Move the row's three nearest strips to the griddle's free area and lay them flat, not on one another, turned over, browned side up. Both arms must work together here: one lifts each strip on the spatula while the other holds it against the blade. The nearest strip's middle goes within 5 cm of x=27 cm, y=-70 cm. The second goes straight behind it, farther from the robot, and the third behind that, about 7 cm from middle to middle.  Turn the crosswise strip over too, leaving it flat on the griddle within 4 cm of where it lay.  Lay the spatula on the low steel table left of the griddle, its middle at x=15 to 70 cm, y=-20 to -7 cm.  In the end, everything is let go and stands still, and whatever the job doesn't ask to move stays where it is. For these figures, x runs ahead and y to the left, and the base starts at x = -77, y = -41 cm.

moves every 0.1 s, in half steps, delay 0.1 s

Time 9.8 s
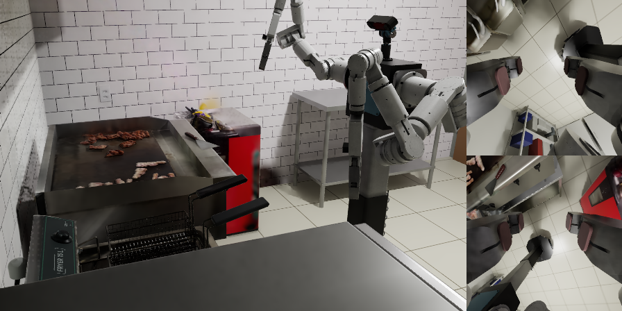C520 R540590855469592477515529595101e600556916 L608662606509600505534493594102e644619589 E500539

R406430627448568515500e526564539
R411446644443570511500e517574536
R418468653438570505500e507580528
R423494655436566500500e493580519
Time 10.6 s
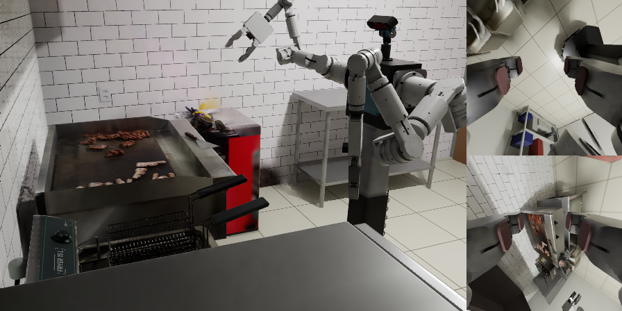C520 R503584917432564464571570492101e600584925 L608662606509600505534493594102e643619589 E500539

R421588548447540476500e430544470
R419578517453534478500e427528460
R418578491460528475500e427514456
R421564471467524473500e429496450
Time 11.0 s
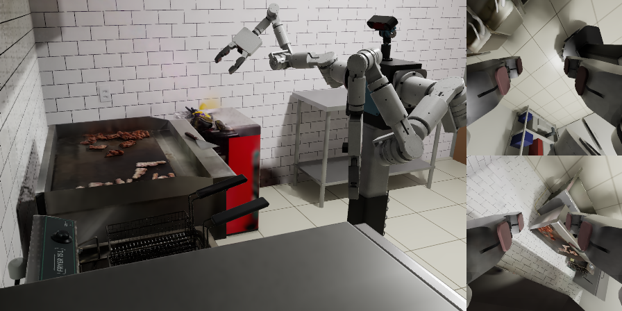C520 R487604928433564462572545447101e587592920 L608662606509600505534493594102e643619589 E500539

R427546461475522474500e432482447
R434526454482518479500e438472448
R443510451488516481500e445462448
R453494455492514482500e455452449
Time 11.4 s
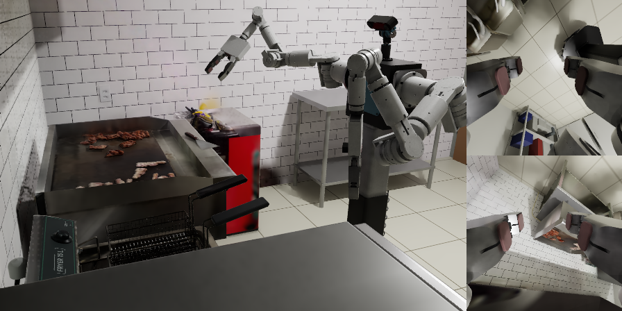C520 R473614923439570463567521429101e574589909 L608662606509600505534493594102e643619589 E500539

R459480461497512486500e463448455
R467470469500512489500e472452460
R476468474501510492500e479458465
R482470480502508494500e485464471
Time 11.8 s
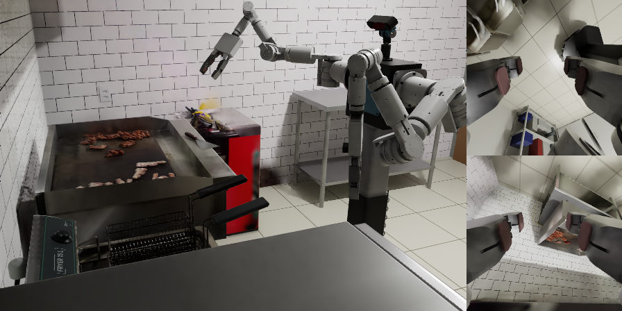C520 R466612917444576468561512422101e566579900 L608662606509600505534493594102e643619589 E500539

R486474486503506497500e491474479
R492484488e494486487
R496492492e498496495
R498496495
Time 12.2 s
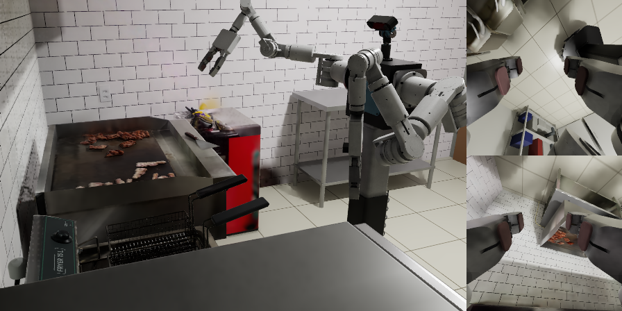C520 R463608915444578472558513420101e564574896 L608662606509600505534493594102e644619589 E500539

R500498496
R500498496
R498498495
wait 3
R499498502e500500500
R496490505497504503500e501500498
R491480512496510505500e498502495
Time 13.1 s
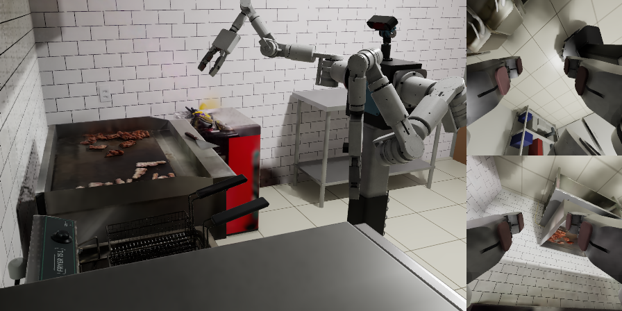C520 R463607915444578472558512419101e564574896 L608662606509600505534493594102e644619589 E500539

R487472519493512506500e498496493
R485464524492516510500e496492492
R484452532490520511500e496494488
R484450537485522512500e498488489
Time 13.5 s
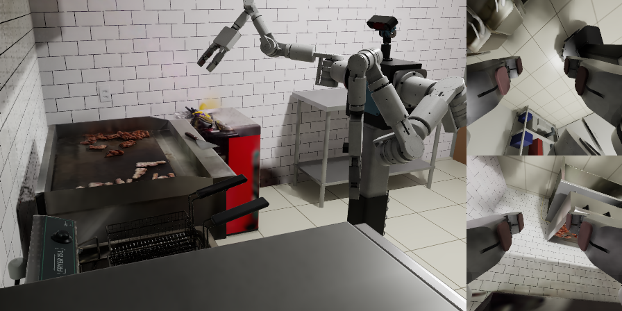C520 R460600920436573474548511413101e563573895 L608662606509600505534493594102e644619589 E500539

R488450543483526513500e495492485
R490446550478530513500e492492480
R493450553474534514500e493488478
R501456556470536512500e490488475
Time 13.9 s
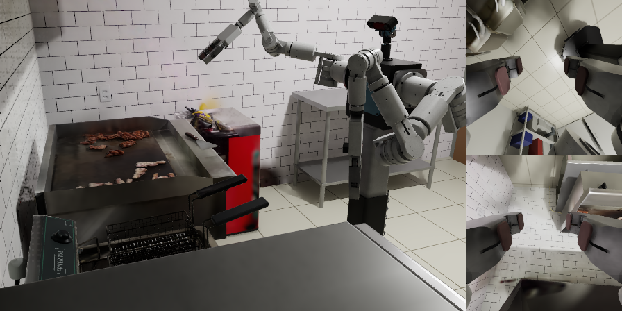C520 R458590930426564480527501404101e562571891 L608662606509600505534493594102e644619589 E500539

R505468555466534511500e492482476
R513480558462538511500e493480472
R518496549459538508500e491480467
R521516542451536505500e495476468
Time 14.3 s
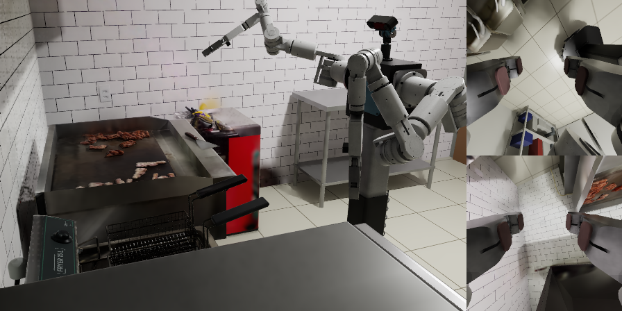C520 R461585944416553488499476403101e561568886 L608662606509600505534493594102e643619589 E500539

R525536531447536504500e497472469
R527558512445536499500e495470462
R528578487441532493500e499466463
R529594462438528490500e502464465
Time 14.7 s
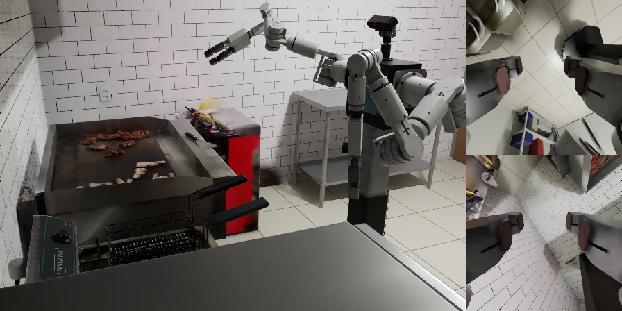C520 R468596950414550492473441424101e560562879 L608662606509600505534493594102e643619589 E500539

R528606436436524487500e503462463
R527616403436520483500e506460462
R530618371438516477500e509456459
R536612343439510473500e511456459
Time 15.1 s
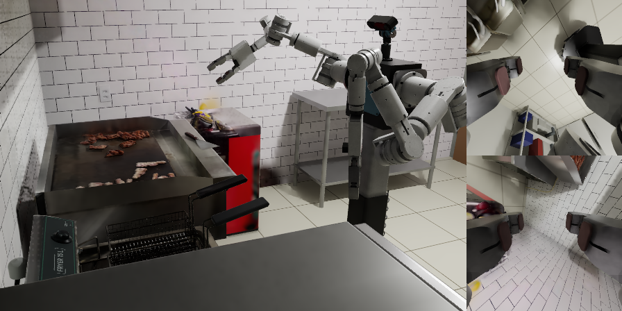C520 R475621934418555483453419465101e561554871 L608662606509600505534493594102e643619589 E500539

R543606313438504471500e514456462
R554592294443498469500e518456464
R567578277447492464500e521454461
R581560268452488463500e525452462
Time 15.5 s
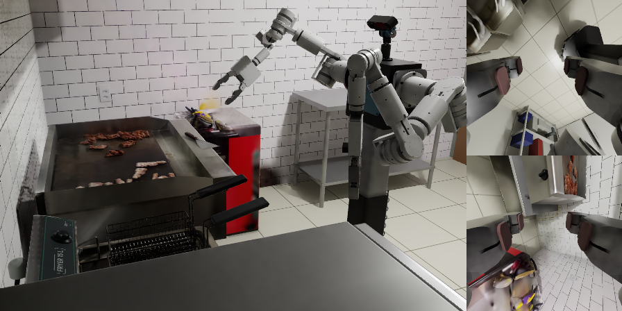C520 R487644894432561460432426502101e563545863 L608662606509600505534493594102e643619589 E500539

R596542269456484463500e526454463
R611526279463480461500e527458467
R625512288469476463500e531456469
R636498305473472464500e531460473
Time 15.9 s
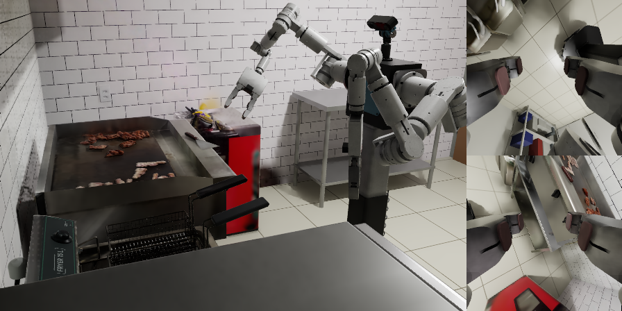C520 R510654846457561434413453512101e569536855 L608662606509600505534493594102e643619589 E500539

R641488326479470465500e530464475
R644482351484468469500e531464475
R644478376489468472500e531468479
R637478399492470476500e530470481
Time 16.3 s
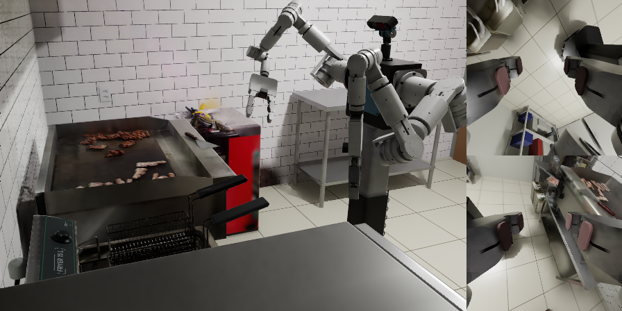C520 R541652811490558419402478497101e575528850 L608662606509600505534493594102e643619589 E500539

R630476420495472479500e527474484
R615480442496474482500e524478487
R601482456499476485500e521482491
R584486469500480487500e521484491
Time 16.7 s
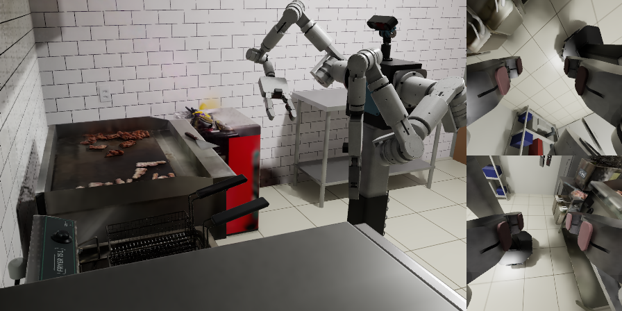C520 R569647795516554417403494478101e580523847 L608662606509600505534493594102e643619589 E500539

R565488479501484492500e515488493
R544492491501488496500e513492494
R523496496501494498500e508496496
R505498498e502500501
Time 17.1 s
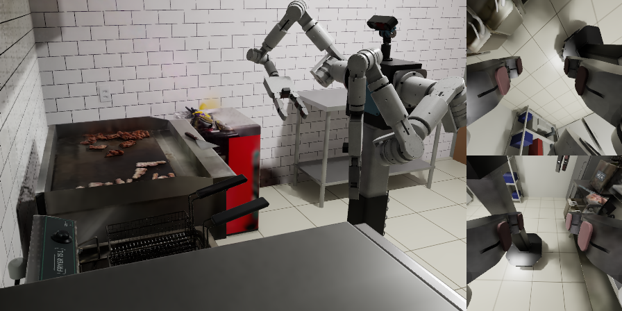C520 R582645791528553420405500467101e583521845 L608662606509600505534493594102e643619589 E500539

hold
R497502503
R497502503
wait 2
L502504501502498501500e506502496
L508512501506492500500e518508485
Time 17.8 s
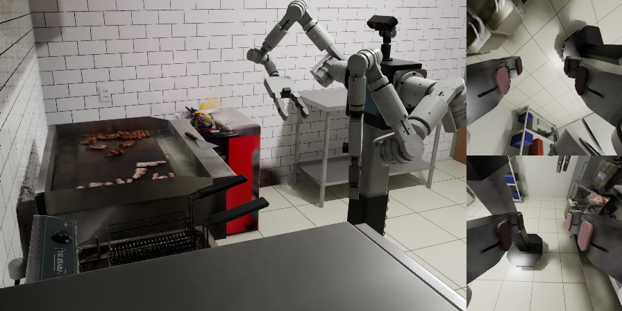C520 R582645790528553420406501467101e583520845 L608662606509599505534492594102e644619589 E500539

L517520500515482499500e538516471
L526524499522474498500e558520457
L530524498526466499500e579522448
L530516498530460500500e595522443
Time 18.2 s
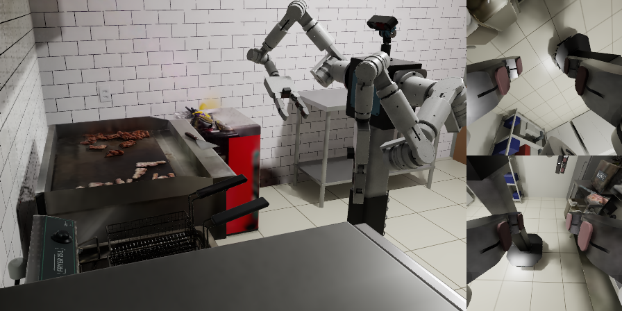C520 R582645790528553420406501467101e583520845 L612666607507598519520480596102e653622582 E500539

L533504491532452501500e614516439
L529486485533446502500e629504439
L522466476533444503500e640490443
L515442465530442507500e644474450
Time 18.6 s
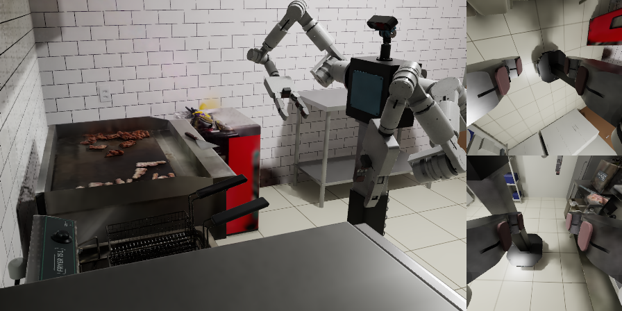C520 R582645790528553420405501467101e583520845 L617664606495590543487457589102e677623570 E500539

L508418460525442507500e642458460
L500392460524442509500e641438469
L492370463521446512500e631422480
L487356472517454513500e614408491
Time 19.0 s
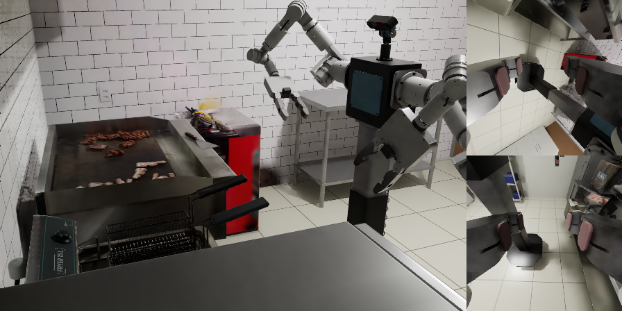C520 R582645790528553420406501467101e583520845 L617644600468578553457438565102e706613562 E500539

L481342487515460512500e600392500
L476338508511468510500e580386508
L471340532510474512500e563386515
L470354553508482512500e546394521
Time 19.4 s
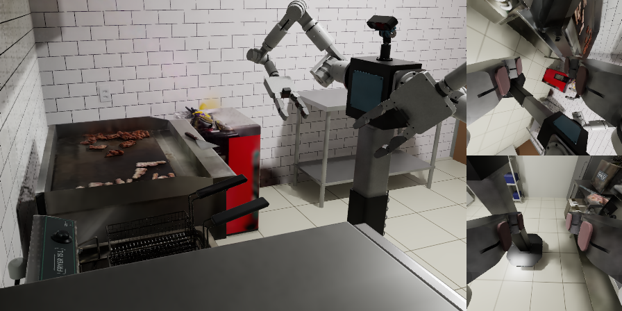C520 R582645790528553420406501467101e583520845 L612609600446568550448427543102e726592563 E500539

L466376569508488507500e524396522
L469390578507492505500e515404523
L474406582505496504500e504416523
L477434575506500502500e495438519
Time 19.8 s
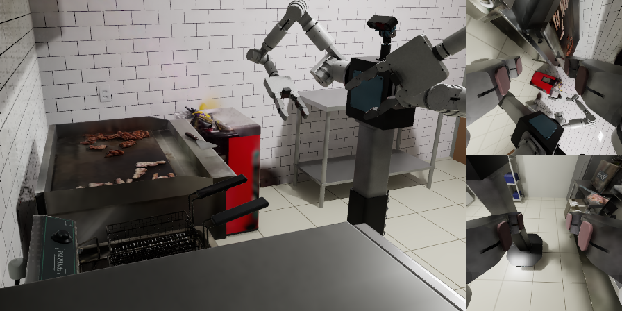C520 R582645790528553420406501467101e583520845 L605582616438561549449421534102e733572567 E500539

L487454559e494454515
L491476535503500499500e497472509
L495494513e499490504
hold
